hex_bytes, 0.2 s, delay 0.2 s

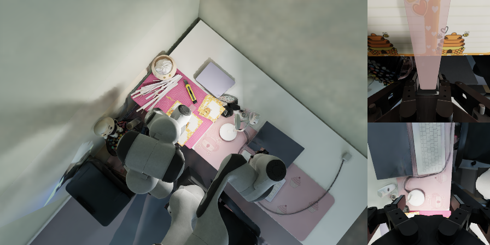R 298 1174 -93, 0 100 1, -66 1 -75, 85. L -112 1464 -4, -37 82 -43, 76 0 -65, 33. Camera 1483, 0 100 7, 100 0 0

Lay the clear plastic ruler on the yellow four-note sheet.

80080080080080080000380A7F9812800800800FF6
